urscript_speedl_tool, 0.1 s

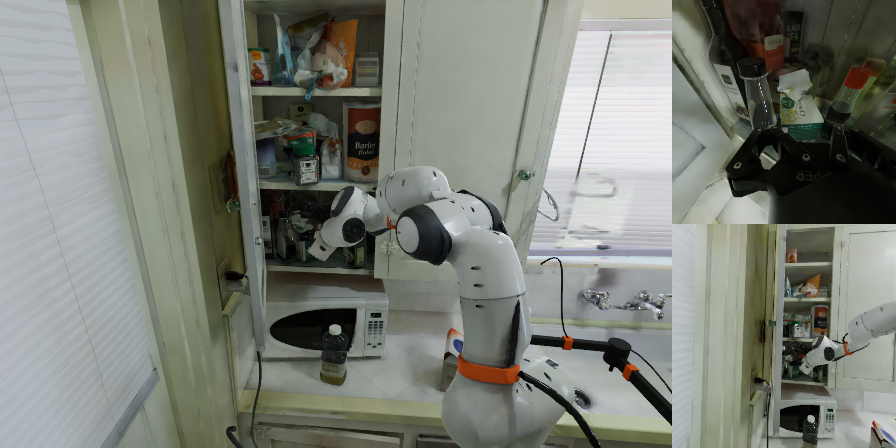R -94 513 1192, -42 39 82, 89 0 46, 67. Camera 978, 0 37 93, 100 0 0

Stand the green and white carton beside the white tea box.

speedl(in_tool([0.000, -0.001, -0.004, 0.00, 0.00, 0.00]), a=5)
rq_move(175)
